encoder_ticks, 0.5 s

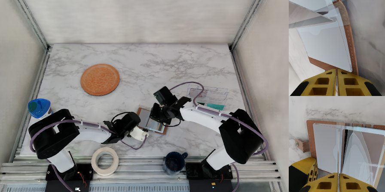R joints 41 87 48 -26 -11 60, 238 -63 56, 20 41 -89, -26 -85 -45, 0. L joints -57 95 34 11 -21 76, 239 25 13, 60 -33 -73, -57 46 -68, 0. Camera -164 -6 944, 51 -2 -86, -1 -100 1
2519,3036,2599,1752,1924,2729,0,1396,3125,2434,2172,1811,2910,0

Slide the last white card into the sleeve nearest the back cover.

2544,3077,2676,1661,1969,2742,0,1389,3135,2427,2145,1825,2905,0
